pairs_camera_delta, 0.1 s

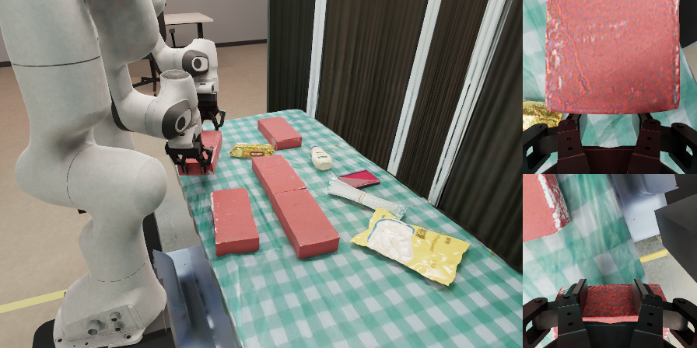R -211 -16 1064, 0 70 71, -100 -2 2, 45. L -200 -153 1279, 0 95 32, -100 -1 3, 45. Camera 654, 0 -85 -53

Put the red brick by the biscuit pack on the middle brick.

R: position x=-3 y=-20 z=-4 rotation rx=+1.7 ry=-0.3 rz=-0.5 grip=+1 | L: position x=-10 y=+12 z=-27 rotation rx=-1.7 ry=-0.6 rz=+0.1
